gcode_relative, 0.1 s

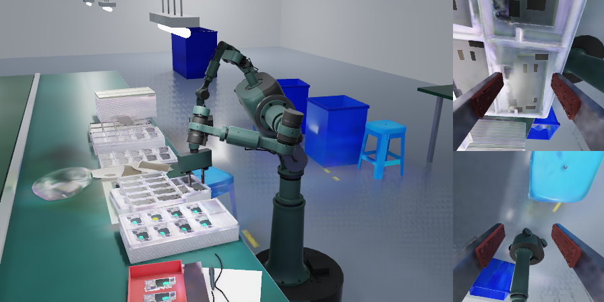R 414 -614 43, -2 8 -100, -80 -60 -4, 55. L 502 40 64, -4 5 -100, -93 -37 2, 55. Base. Head 11 62. Camera 637 1837 871, -14 -93 -34, -99 15 0

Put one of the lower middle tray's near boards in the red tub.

T1 G91 G1 X0.0 Y0.0 Z0.0 A0.0 B0.0 C0.0 S53.5
T2 G91 G1 X0.8 Y-0.2 Z0.2 A0.0 B0.0 C0.2 S54.6
